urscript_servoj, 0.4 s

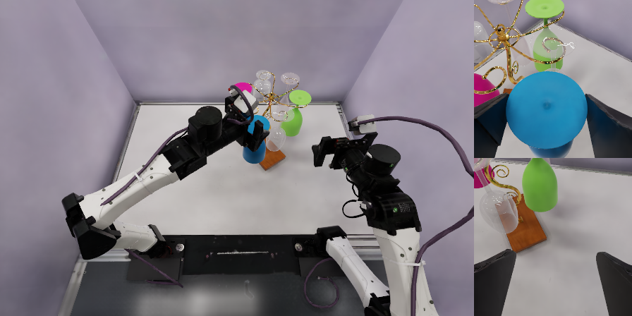R joints 7 39 61 -38 0 1, 242 -273 337, 95 12 -27, 13 -99 0, 85. L joints -51 81 80 -5 0 -1, 291 -53 378, 63 -77 -11, -77 -64 1, 75. Camera -110 10 853, 51 0 -86, 0 -100 0
servoj([0.1299, 0.6830, 1.0662, -0.6602, 0.0036, 0.0099]) # right
rq_move(3) # right
servoj([-0.8848, 1.4079, 1.3929, -0.0943, -0.0031, -0.0194]) # left
rq_move(33) # left

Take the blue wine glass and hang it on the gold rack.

servoj([0.1253, 0.6878, 1.0671, -0.6382, -0.0080, 0.0070]) # right
rq_move(0) # right
servoj([-0.8898, 1.4079, 1.3952, -0.0944, 0.0002, -0.0161]) # left
rq_move(73) # left
